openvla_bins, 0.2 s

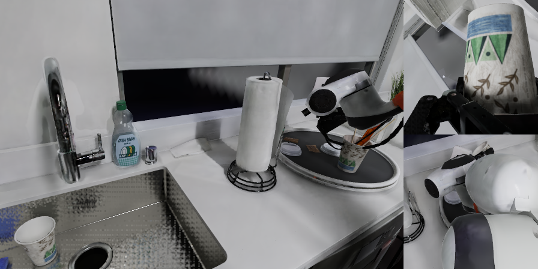R 495 -129 943, 44 -10 89, -73 54 42, 78. Camera 449, 5 -90 -42

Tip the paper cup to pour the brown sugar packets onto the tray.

128 128 128 127 129 127 225
